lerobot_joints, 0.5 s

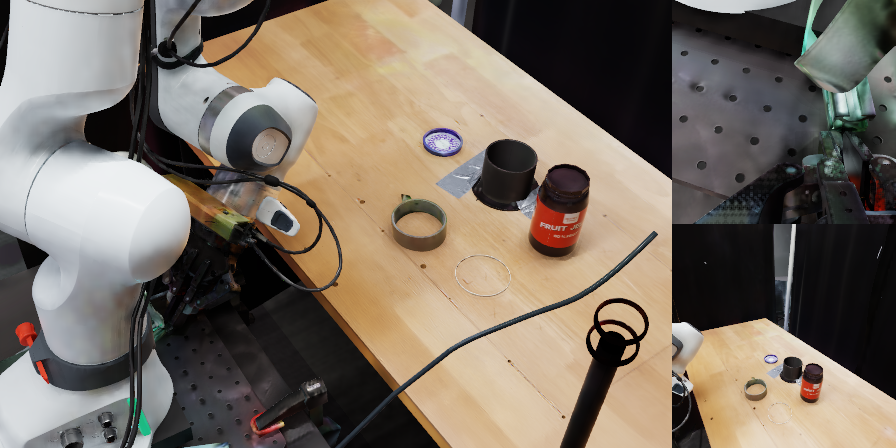R joints 33 20 -1 -157 12 132 0, 112 111 11, -70 -24 -68, -34 94 1, 12. Camera -93 -676 973, 35 61 -71, 87 -49 1
{"j1.pos": 33.3, "j2.pos": 20.2, "j3.pos": -1.1, "j4.pos": -157.1, "j5.pos": 12.4, "j6.pos": 131.7, "j7.pos": -0.3, "grip.pos": 13}

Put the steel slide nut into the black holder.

{"j1.pos": 29.5, "j2.pos": 8.9, "j3.pos": -10.0, "j4.pos": -148.1, "j5.pos": 7.3, "j6.pos": 120.3, "j7.pos": 11.4, "grip.pos": 0}
